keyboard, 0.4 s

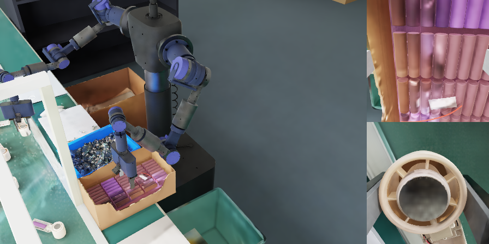R -900 1273 1524, 2 99 -10, -98 0 -21, 53. L -253 1188 1063, 0 100 -3, -61 3 80, 90. Camera 1324, 0 63 78, 100 0 0

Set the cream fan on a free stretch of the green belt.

R> a8 f14 w2 q3 x12
